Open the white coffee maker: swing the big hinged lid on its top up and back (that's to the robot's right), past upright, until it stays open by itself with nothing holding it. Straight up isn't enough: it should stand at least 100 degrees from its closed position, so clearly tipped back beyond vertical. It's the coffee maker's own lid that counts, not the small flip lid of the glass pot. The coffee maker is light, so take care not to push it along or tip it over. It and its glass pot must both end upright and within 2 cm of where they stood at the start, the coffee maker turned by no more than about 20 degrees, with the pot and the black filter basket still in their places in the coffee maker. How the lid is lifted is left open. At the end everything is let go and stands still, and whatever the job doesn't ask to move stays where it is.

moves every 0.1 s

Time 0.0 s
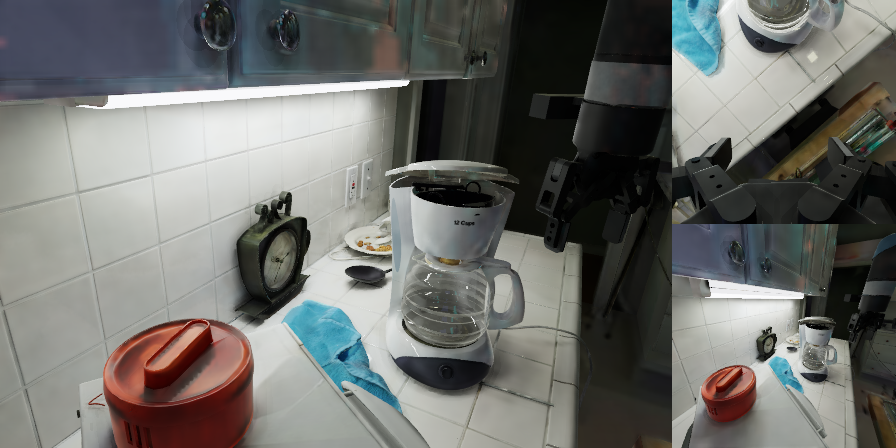C520 R574549368499600503593500536085

R497500506507500503460
R494500512514499506460
R494500512514499506460
R493500515519499508490
R492501517521499509460
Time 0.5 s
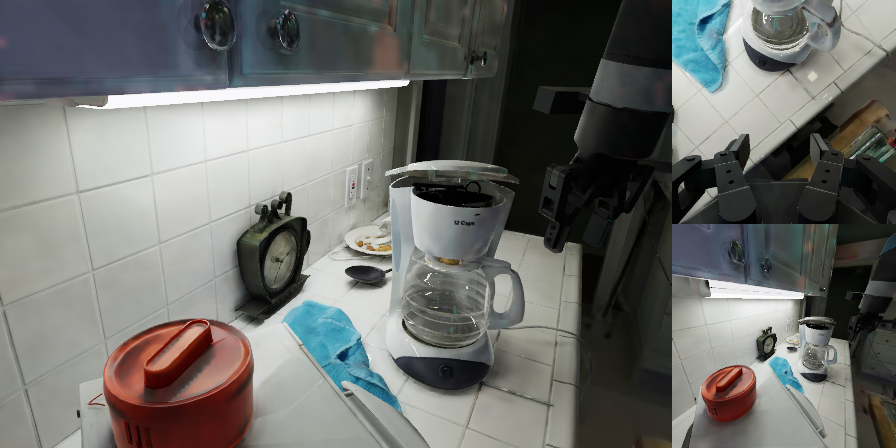C520 R573549371493599515593501537050

R493501515518500507460
R492497517521500508460
R491492519523499509460
R490488521526499510470
R489485523528499512484
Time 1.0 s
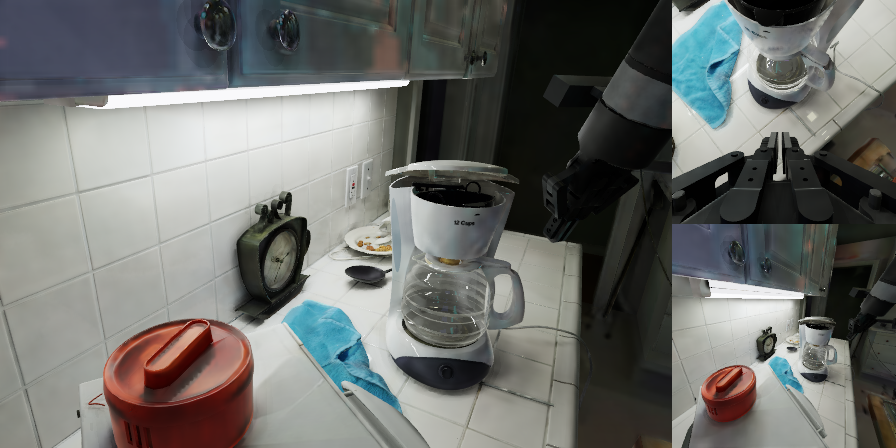C520 R570547377484591537593500538005

R489484524529499512495
R489483524530499513500
R489483524530499513500
R489482524531499513500
R489482524531499512500
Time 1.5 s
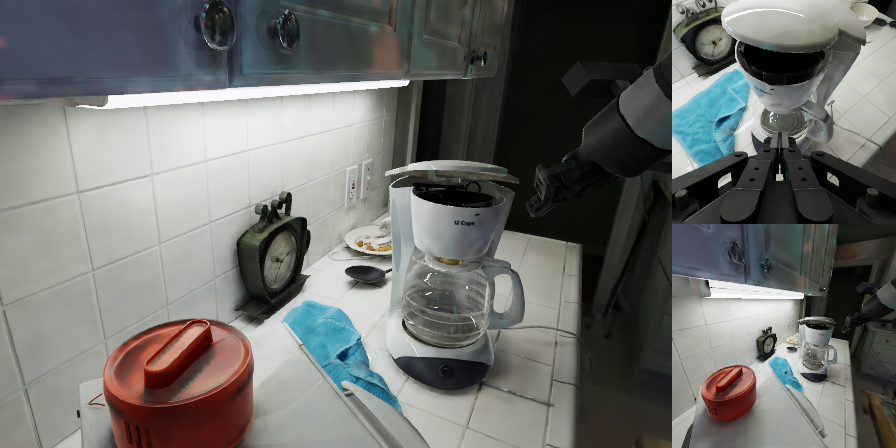C520 R566541385473572563592501539001

R489482524531499512499
R492488518523499509499
R496493511515499506499
R498498505508499503499
R500501502504500501499
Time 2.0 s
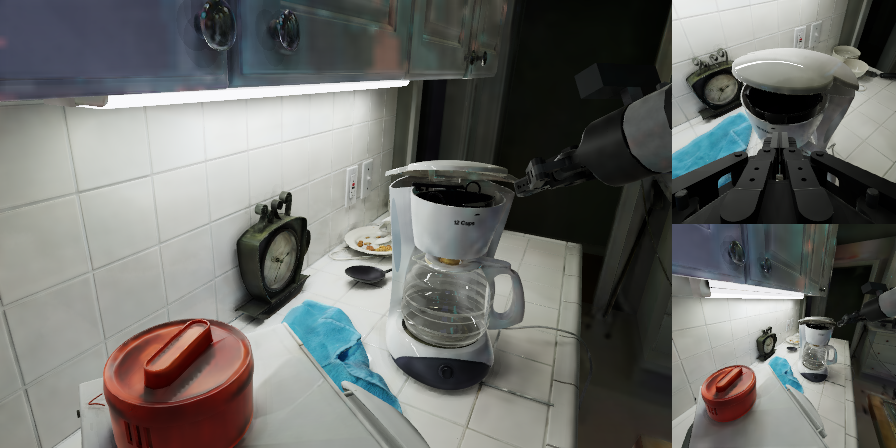C520 R564537390466554577592500540001

R500502500
R500503500
R500503500
R500502500
hold
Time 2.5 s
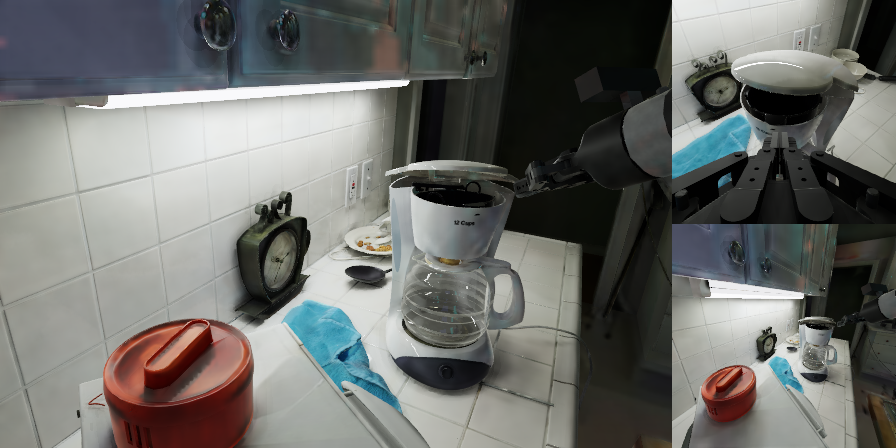C520 R564537390466553578592500540001

hold
hold
hold
hold
hold
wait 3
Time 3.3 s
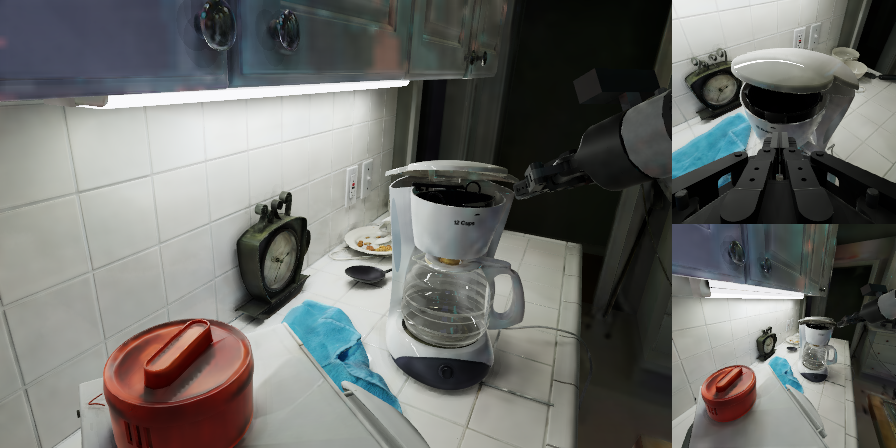C520 R564538390467553578592499540001

R501498503505496496539
R502497506510492491539
R503497509515488486539
R503497511519485483539
R503498512520484481524
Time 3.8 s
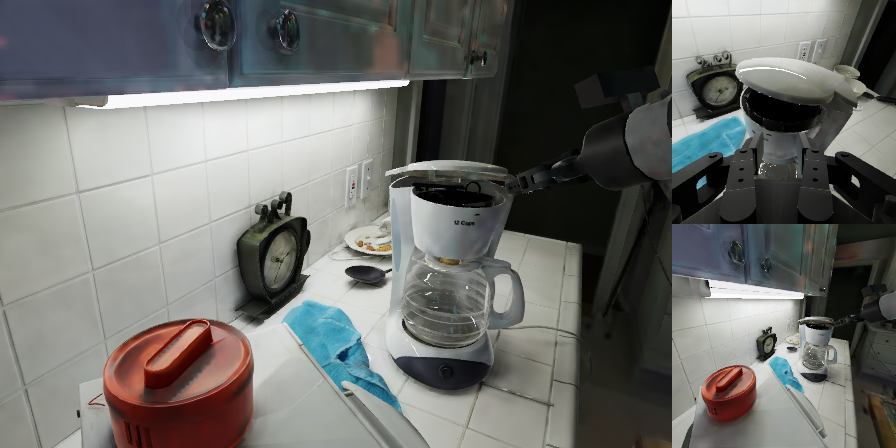C520 R564536392464548580587486547035

R504498513521483481509
R504499513521483480500
R504499513522483480500
R504499513522483480500
R503499513522483480500
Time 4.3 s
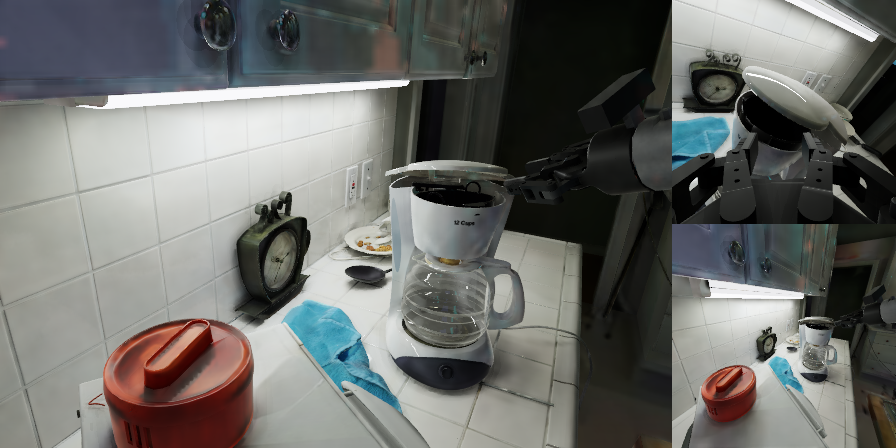C520 R565535396458537583572458555040

R503499513522483480500
R503499512522484480500
R504499512521484480500
R504499512521484481500
R503500509516487485500
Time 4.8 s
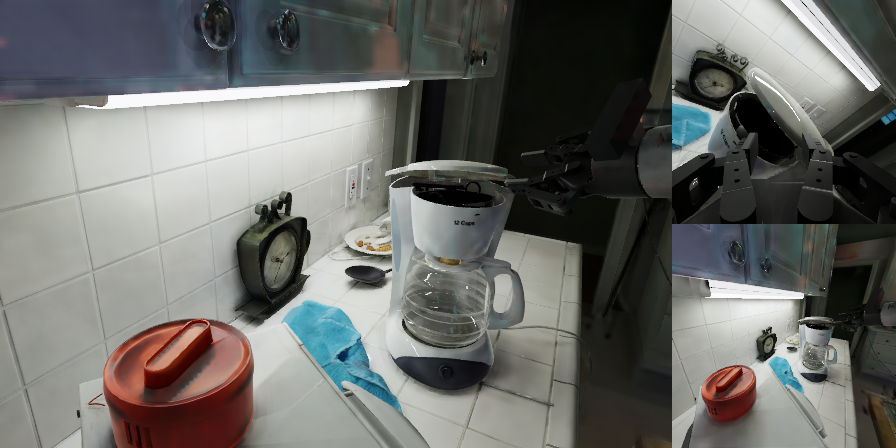C520 R566534400450528582552433554040

R503500509515488486500
R503500508515489486500
R502500507514490487500
R502500507513490488500
R502500507513490488500
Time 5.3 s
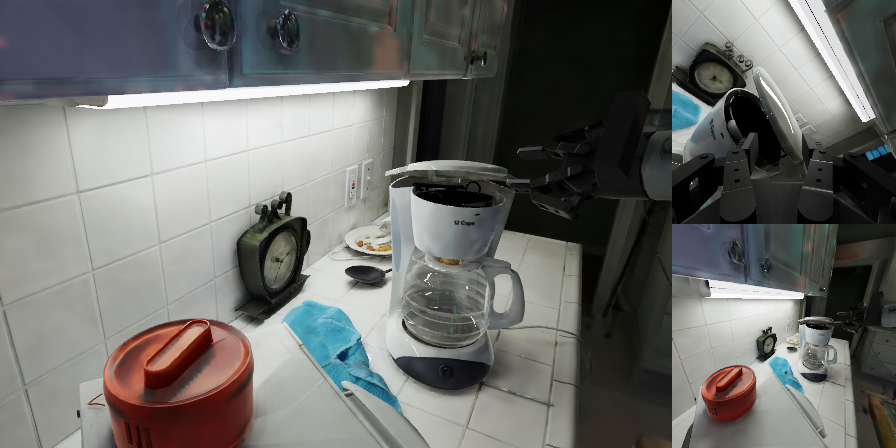C520 R566533402444523580535419548040

R502500506512491489500
R502500506511492490500
R502500505510492491500
R502501505509493492500
R502501504508493492500
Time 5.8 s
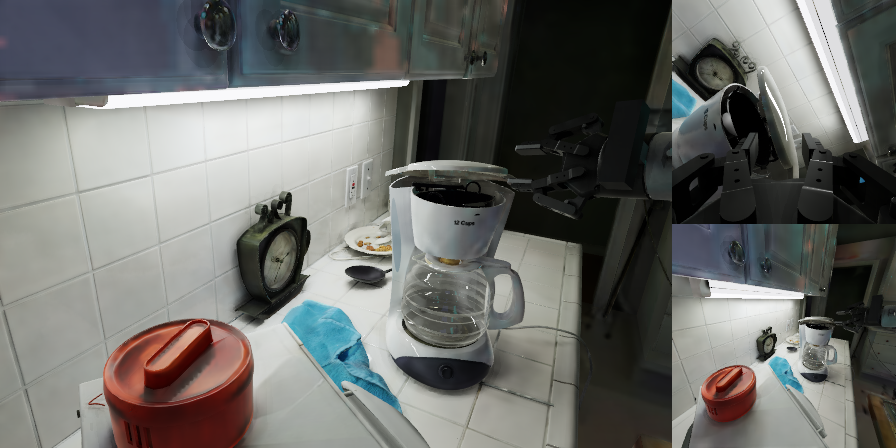C520 R567533404439520577523411541040

R502501504507494493500
R502501503507494493500
R502501503507495494500
R502501503507495494500
R501501503507495494500
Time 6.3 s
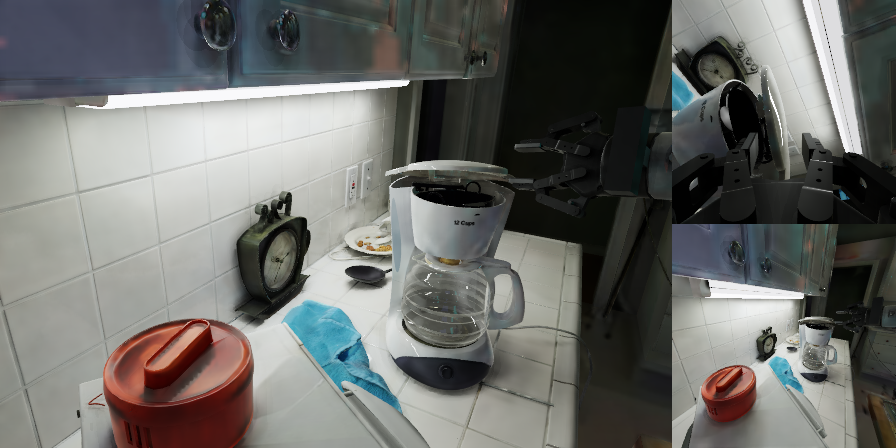C520 R567532405436518575514407535040

R501501504506495494500
R501501504506495494500
R501501504506495494500
R501502504506495494500
R501502504505496494500
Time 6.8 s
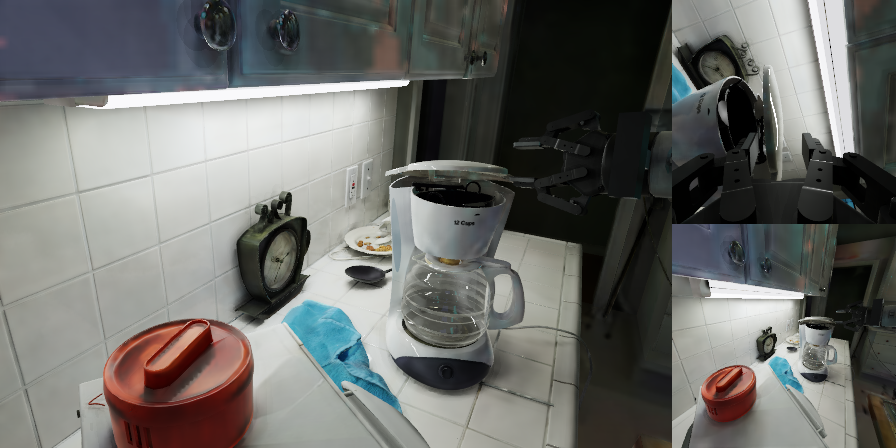C520 R567532406433517572506404529040

R501502503504497496500
R501502502502498497500
R501502501
R501502501
R501502500
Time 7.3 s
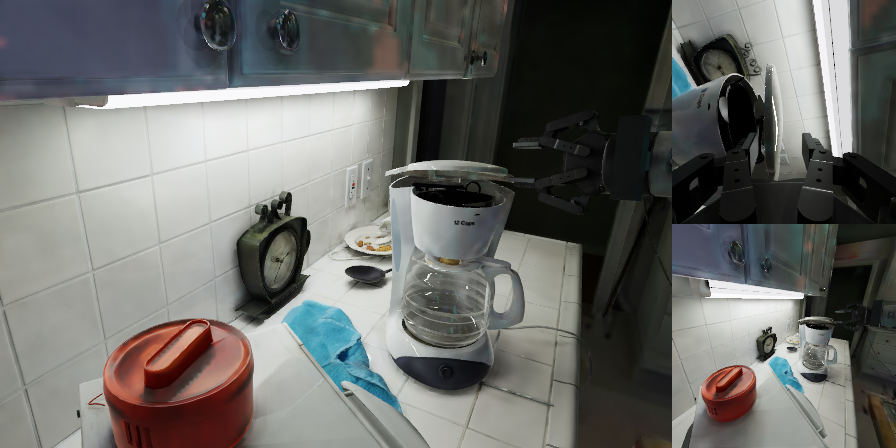C520 R567532407432517571503404526040

hold
hold
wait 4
R497500504
R494501507
R492501509
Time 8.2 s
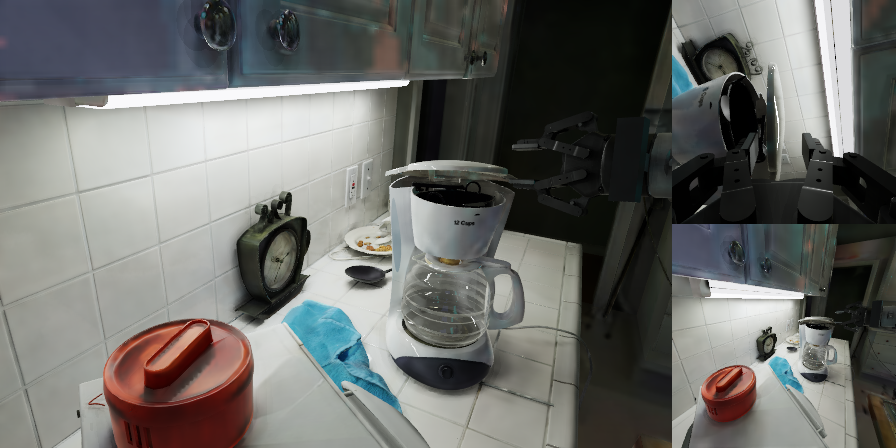C520 R567533407432518571503404526040

R491501511
R491501511
R491501510
R492501509
R492501509
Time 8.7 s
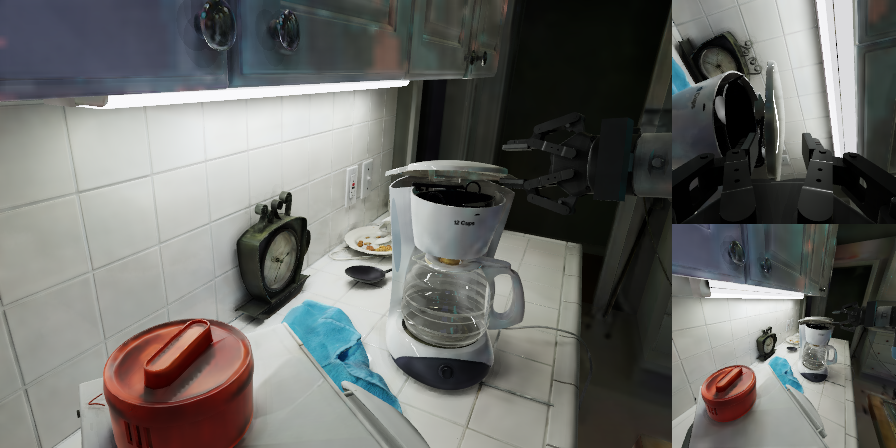C520 R565534410432518571503404527040

R493500508
R493500507
R494500507
R495500506
R495499506
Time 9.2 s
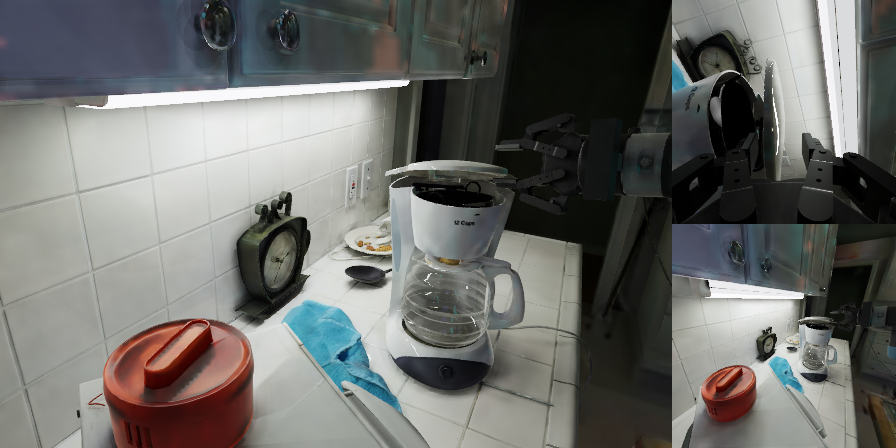C520 R563534412432518571503404527040

R496499505
R496499505
R496499504
R496499504
R496499504501499501500
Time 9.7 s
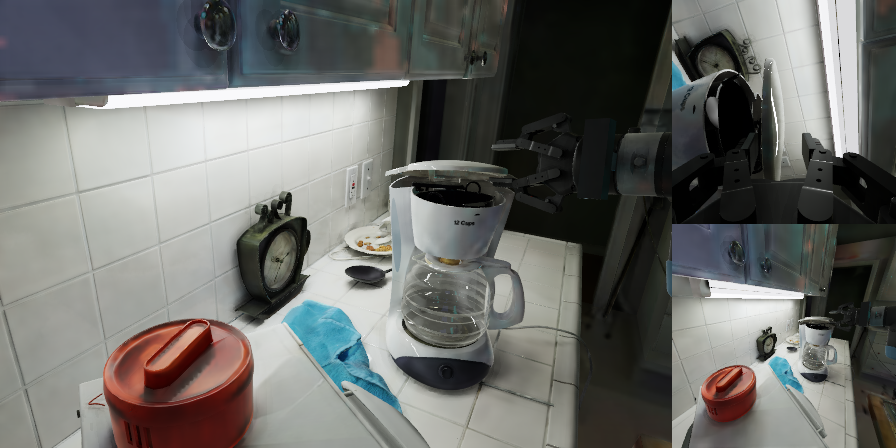C520 R562534413432518571503404527040

R496499504
R496499504
R496500504
R496500503
R496500503
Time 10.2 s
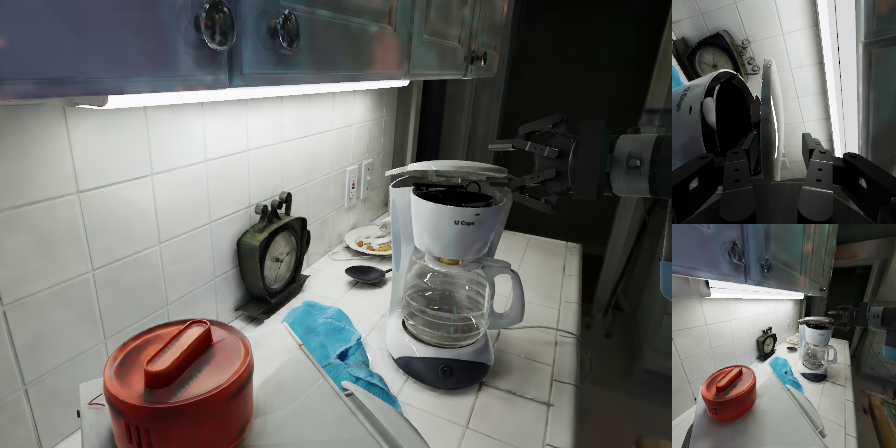C520 R562534414432517571503404526040

R497499503
R497499503
R498499502500500500460
R498499502500500500460
R498499501500500500460
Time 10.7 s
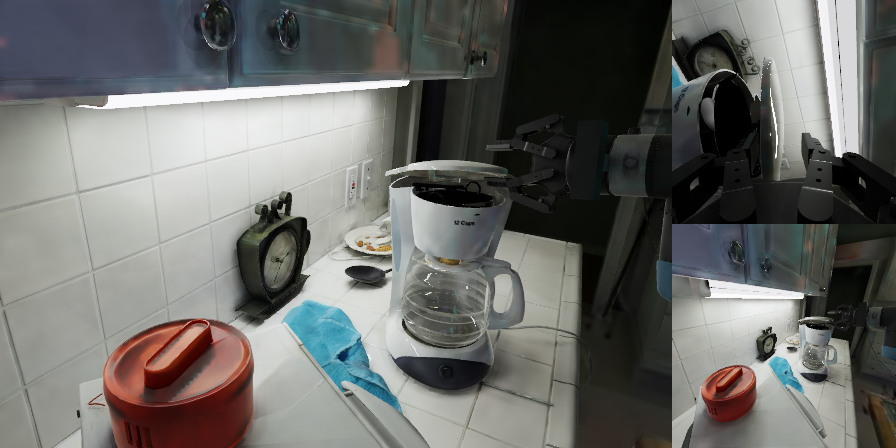C520 R561535415432517571503403526032

R499499501500500500461
R499499501500500500475
R499499501500500500490
R500499500500500500494
R500500500500500500494
R500500500500500500494
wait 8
R498488509492500500494
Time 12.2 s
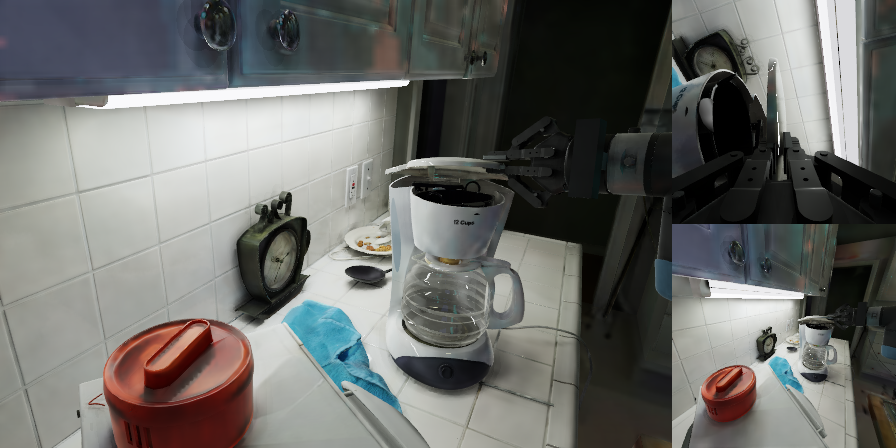C520 R561534415432517571503404526006

R495475518485499500494
R493464528477500500494
R492456535472500500494
R494456535471501500494
R497458532471501501494
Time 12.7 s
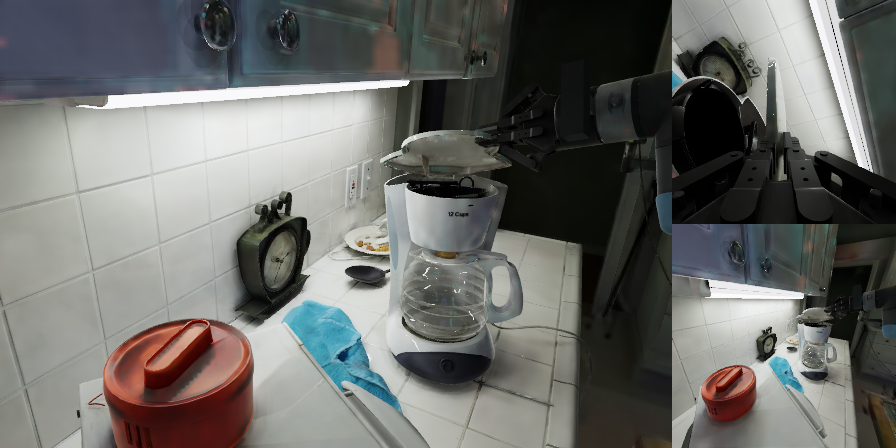C520 R558525424431532565503412547006

R498469522479502501494
R499480513486504501494
R498489506492505501494
R498494502496506501494
R497497500498505500494
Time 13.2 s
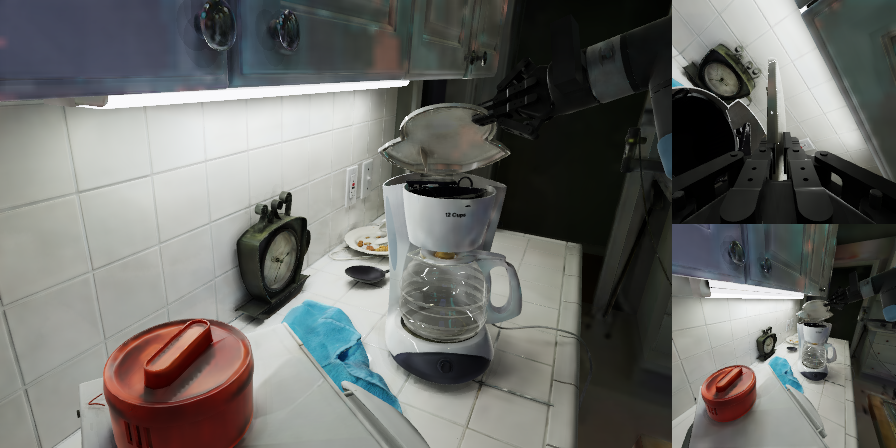C520 R558518428433541562506420559006

R497499499499505500494
R498500499499504500494
R498501499500504500494
R498501499500504500494
R497501499500504500494
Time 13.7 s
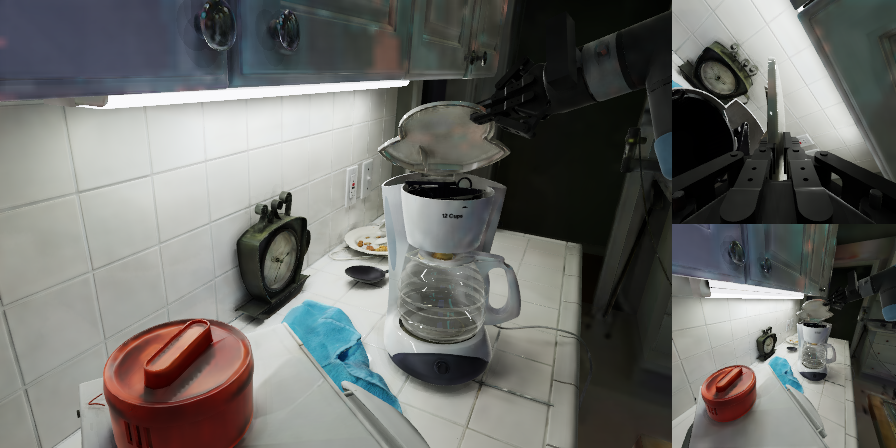C520 R557518427436541565509420559006

R497501498500505500494
R497502498499505500494
R497501498499505500494
R497501499499505500494
R497501499500504500494
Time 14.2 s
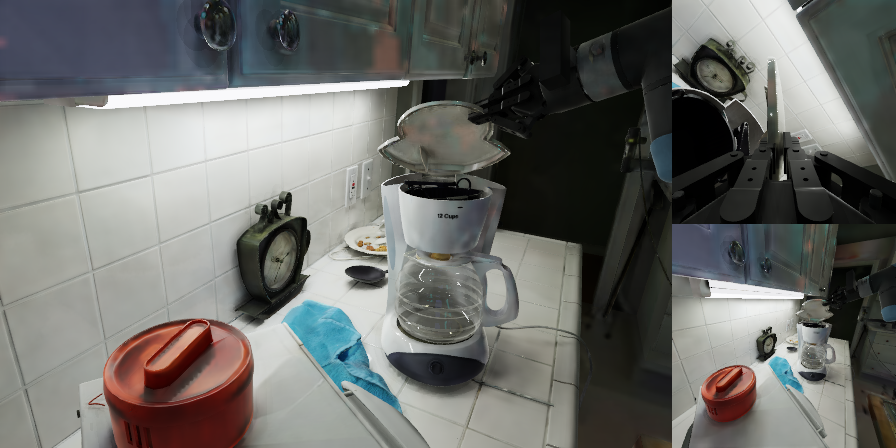C520 R556518427439541568512420559006

R498502499500503500494
R498502500
hold
R500502500
hold
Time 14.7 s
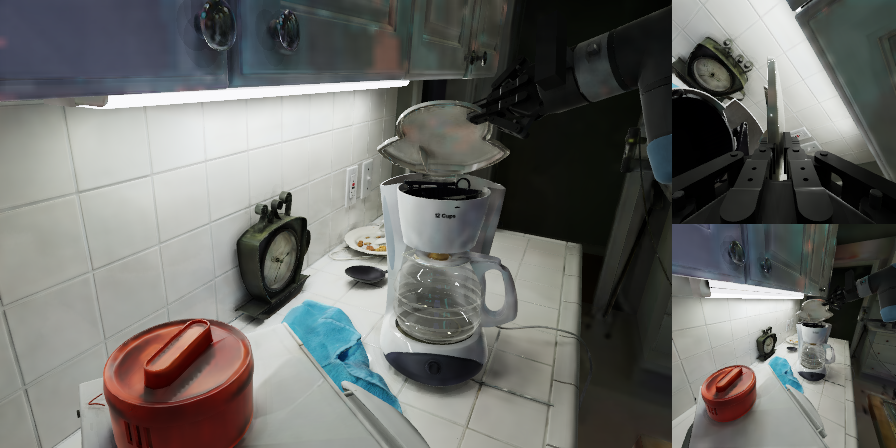C520 R555518426440541569513420558006

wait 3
R503503495
R507503490501500501494
R510504486502499502494
R512505483503499502494
R513505482504499502494
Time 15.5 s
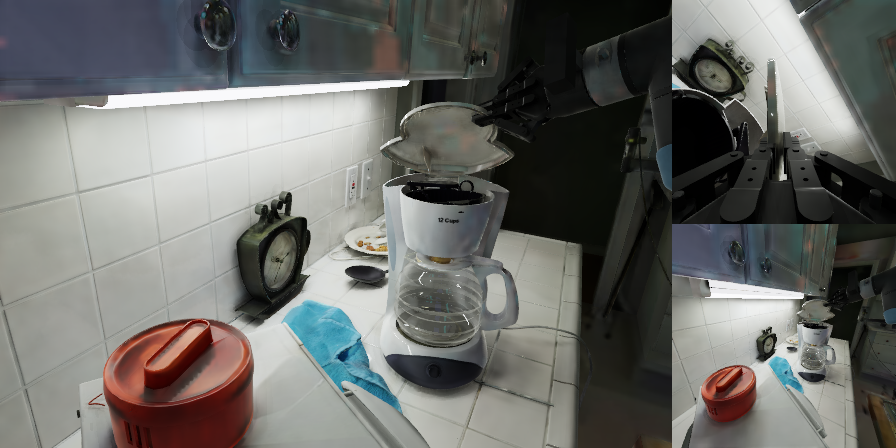C520 R557518423439539569514419557006

R512505483504499502494
R512502484503499502494
R512499485503499503494
R512497487502499503494
R510497489502500503494
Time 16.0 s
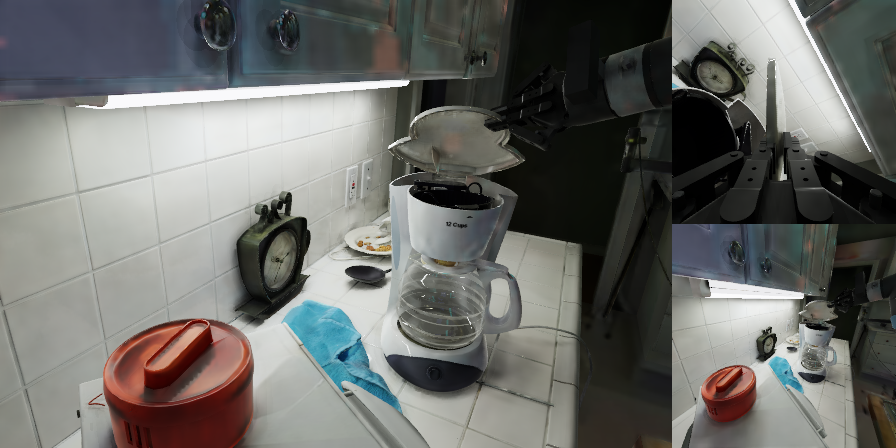C520 R561519419438535570515418555006

R509497490501503502494
R508498491501506501494
R508498492501508501494
R508499492500510501494
R506499494500508501494
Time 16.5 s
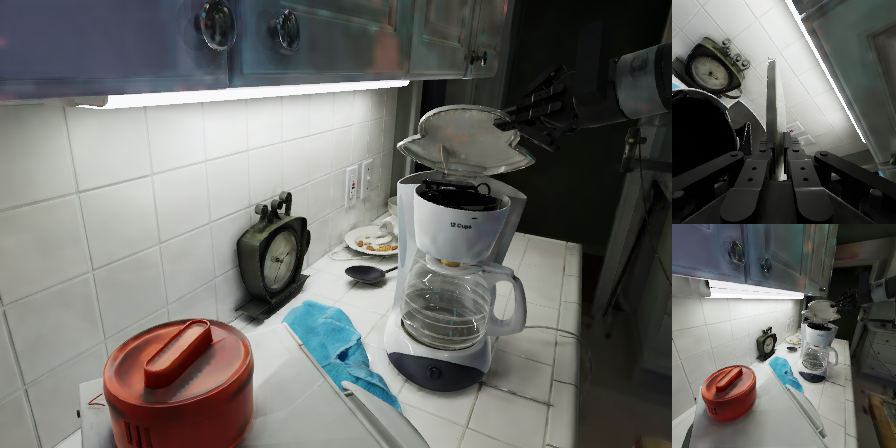C520 R563518417442534574520418553006

R504499497500505500494
R501499500499503500494
R500498502
R499498504498500500494
R498498504
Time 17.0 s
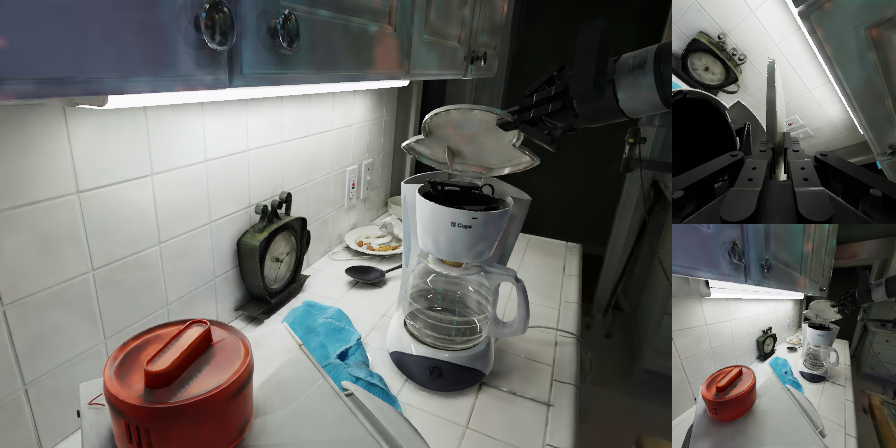C520 R564518417445535576522418553006

R498498505498500500494
R498498505
R498498505498500500494
R498498504
R498498504498500500494
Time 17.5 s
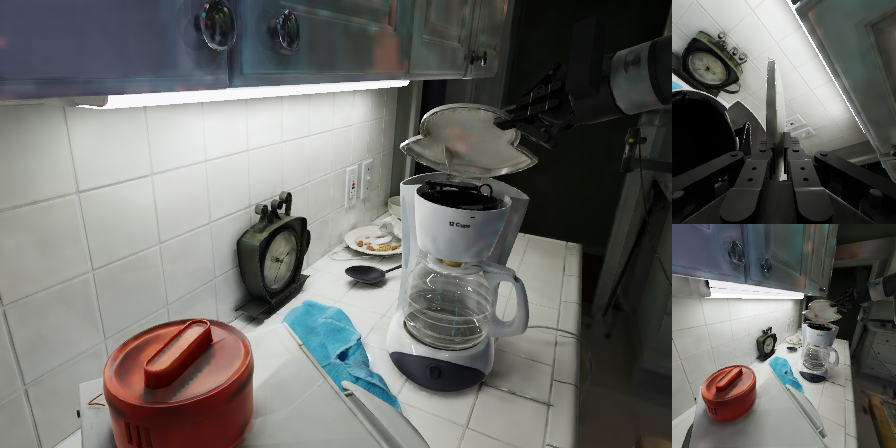C520 R564518419445537575521419555006

R499498503
R499498503
R499498503498500500494
R499498504
R499498504
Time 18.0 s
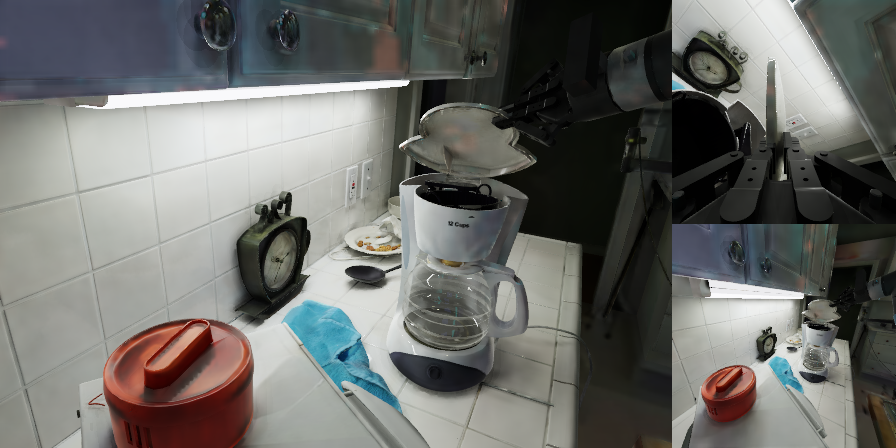C520 R563518420445538574521420556006

R498498504498500501494
R498498504
R499498503
R499498502
R499498501
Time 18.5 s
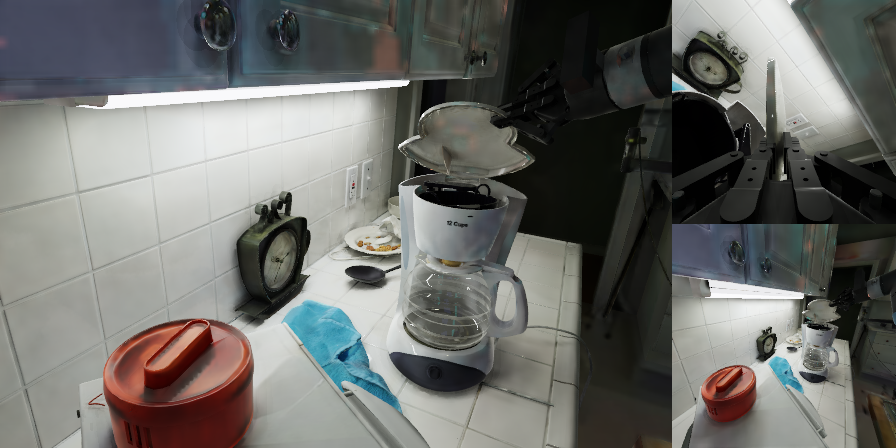C520 R563518421445539574522421558006

R499498500
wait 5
R504489507494498503494
R509479515487498506494
R512472523481498508494
R514468528477498510494
R516468532475499510494
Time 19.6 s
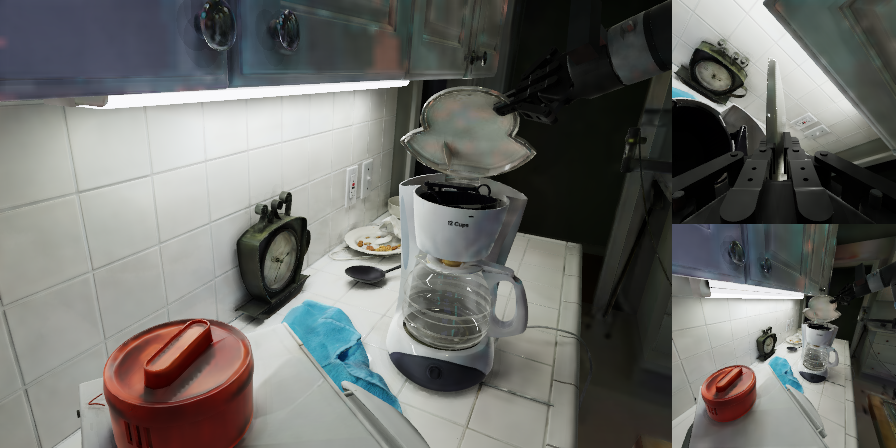C520 R565513426441546567525432568006

R518469534474499511494
R518474530478499510494
R518478526481499509494
R517482521484499508494
R517485519486499508494
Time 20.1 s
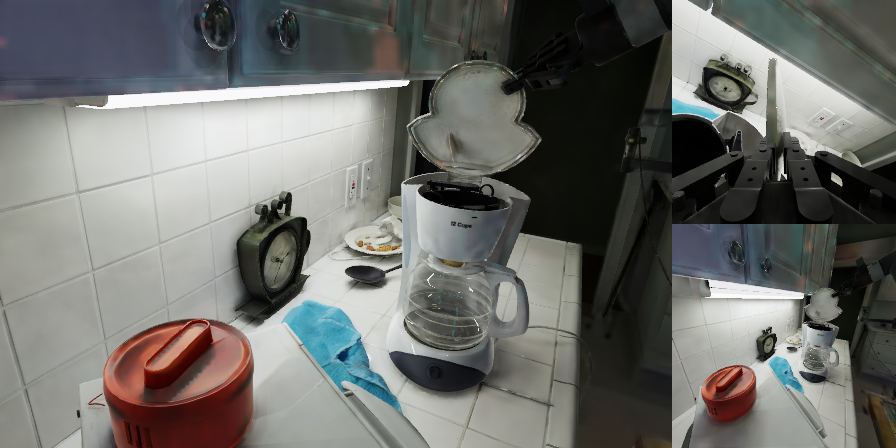C520 R570506435436554555530452582006

R514488515489500507494
R514489515490500506494
R513491514491500505494
R512491514491499505494
R512492513492499505494
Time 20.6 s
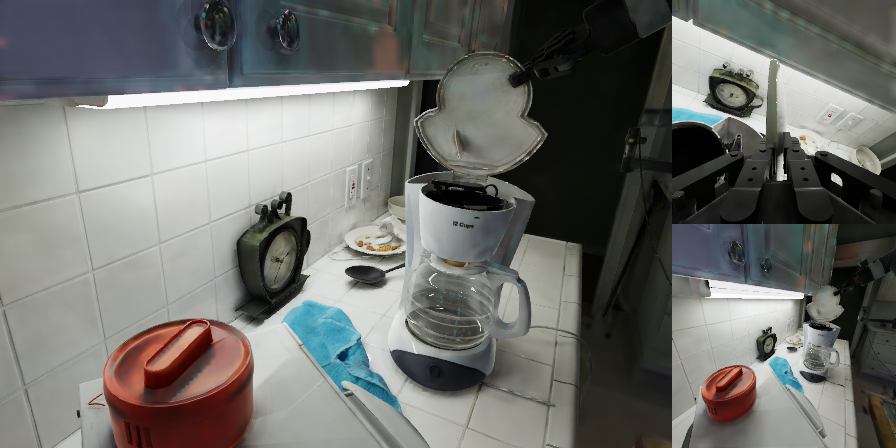C520 R574504439433556549532462587006

R511492512492499505494
R510493511493499504494
R508494510494500503494
R507495509495500503494
R507495509495500503494
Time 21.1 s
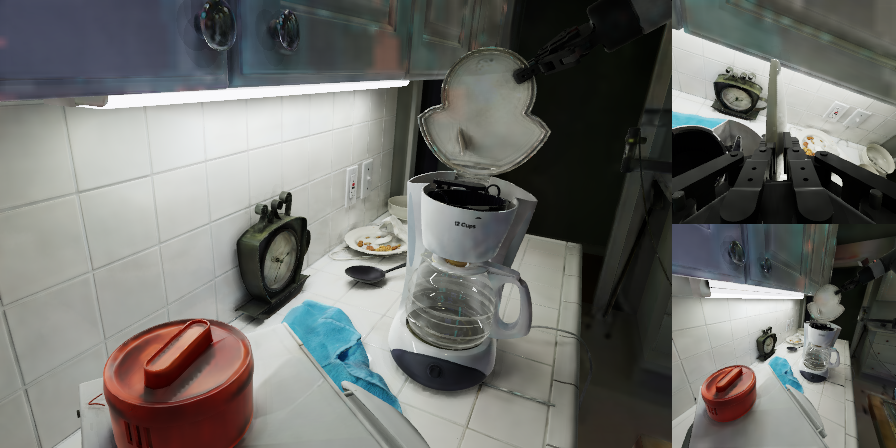C520 R577503442430556544533471590006

R506495508496500503494
R506496508496500502494
R505496507496500502494
R505496507497499502494
R504496506497499502494
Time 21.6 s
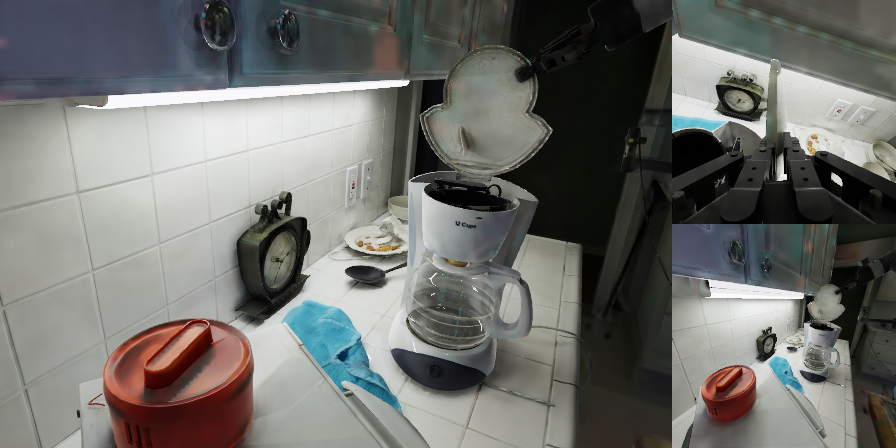C520 R579502444428557541533477591006

R504496506497499502494
R503496505
R503497505
R503497504498500501494
R503497504
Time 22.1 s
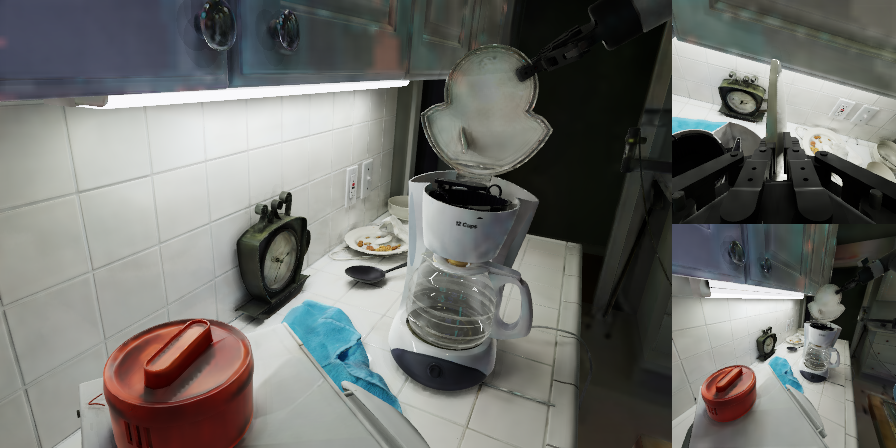C520 R579502446427557538533480592006

R503497504
R503497504498500501494
R503497504
R503497504
R503497504498500501494
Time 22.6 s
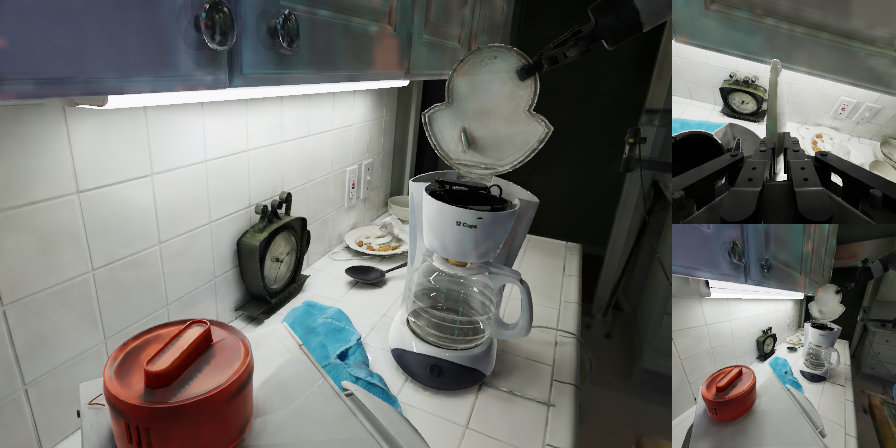C520 R580502447427557537533483593006

R503497504
R503497504
R502497503
R502497502
R501497502
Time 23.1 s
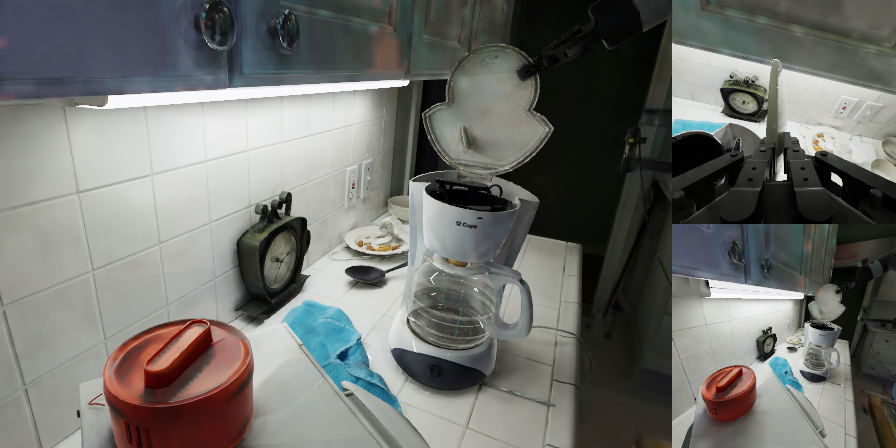C520 R581502448427557536533484593006

R501497501
R501497501
R501497501
R501498500
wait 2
R499500500
R498501500
R498502500
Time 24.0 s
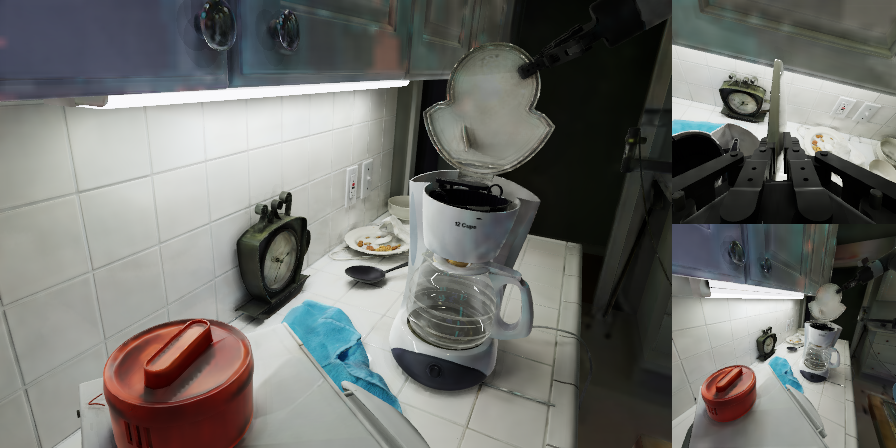C520 R581501448426557537534484593006

R497502501
R497504501
R497505501
R497505501
R497505501
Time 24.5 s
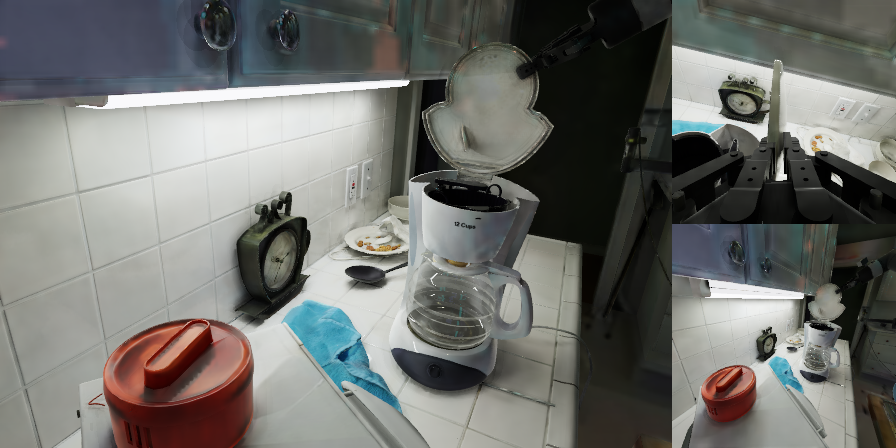C520 R580501448426557537534483593006

R497505501
R497506501
R497506501
R497507501
R497507501
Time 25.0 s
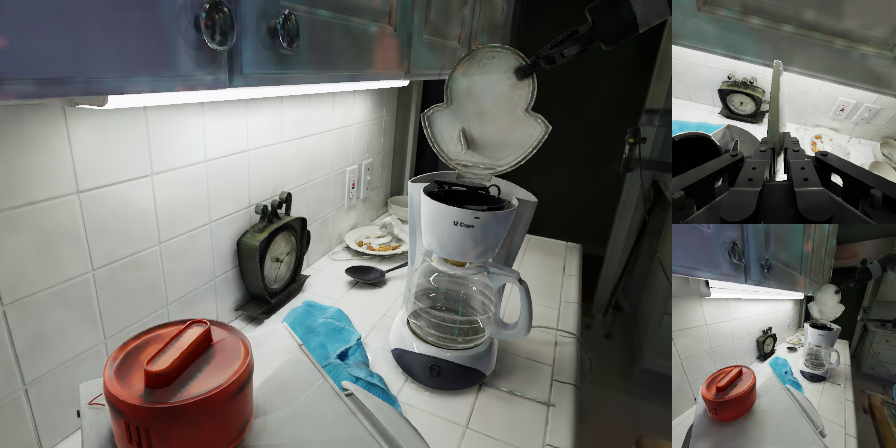C520 R580502449426557537534483593006

R497507500
R497507500
R497506500
R497506500
R498505500
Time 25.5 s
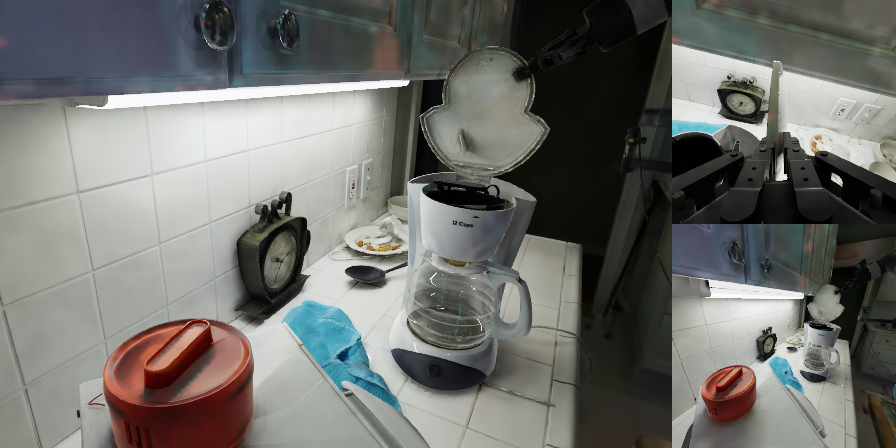C520 R579502449426557537534483593006

R498505500
R499505500
R499505500
R499504500
R499504499
R500504500
R501503505495501501514
R503502511491502501514
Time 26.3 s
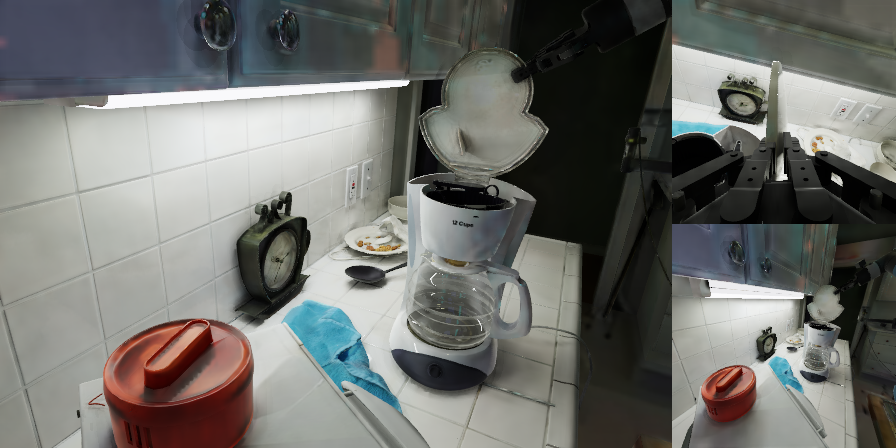C520 R579503449426557537533483593006

R504501515488503501514
R505501519486503500514
R506500521485504500500
R505499521485504500500
R506500521485503501500
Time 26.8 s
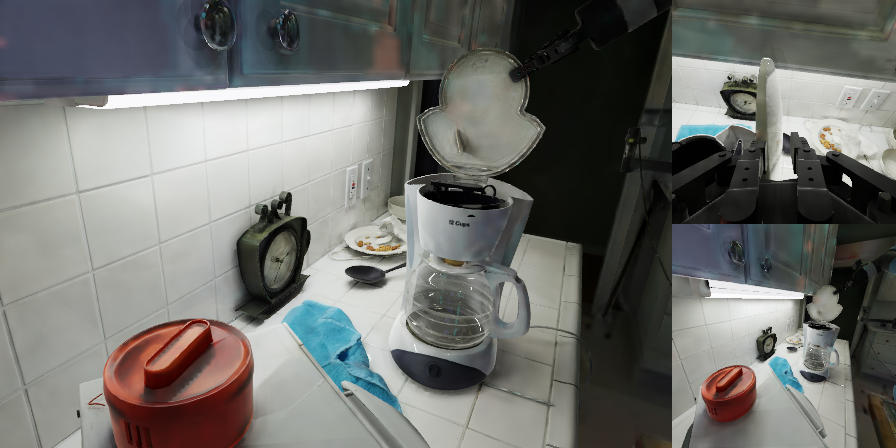C520 R580503455427561531537497593020

R507501522486502503500
R508502522486501504500
R509503522486500505500
R509503519488500504500
R509503519489500504500
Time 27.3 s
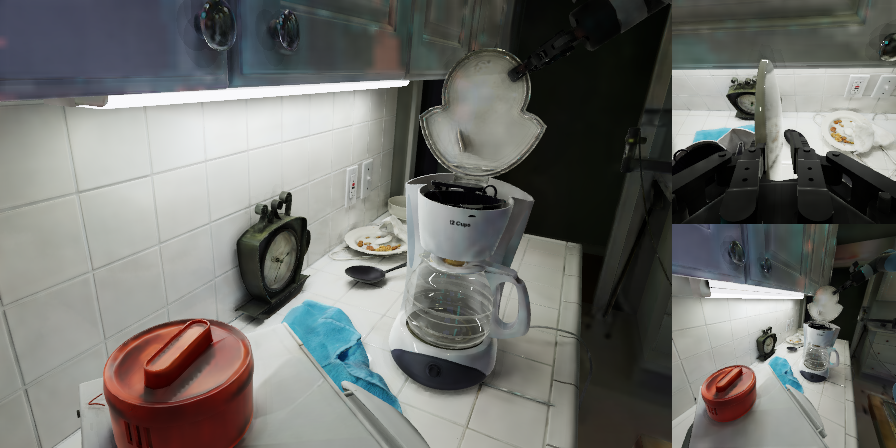C520 R582504461425562523537512592020

R509504518490500504500
R509504518490500504500
R508504517490500504500
R508504516491500504500
R507504515491500503500
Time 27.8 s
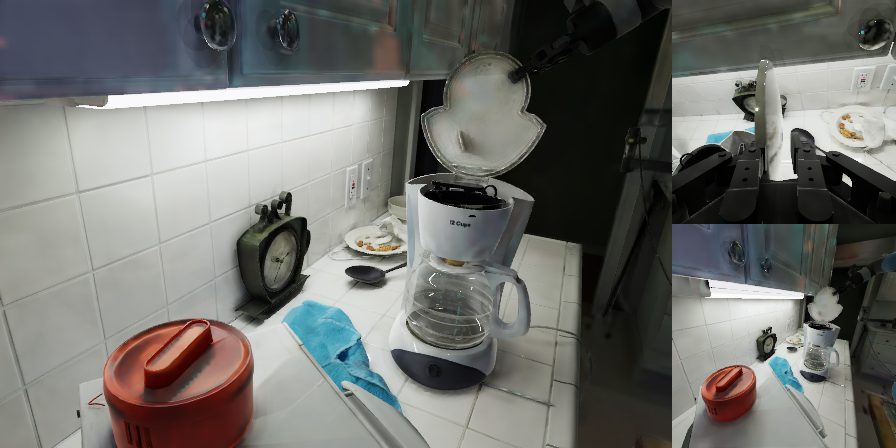C520 R584505466422561516536522590020

R506503512493500503500
R505503511494500502500
R505503510494500502500
R505504509495500502500
R504504509495500502500
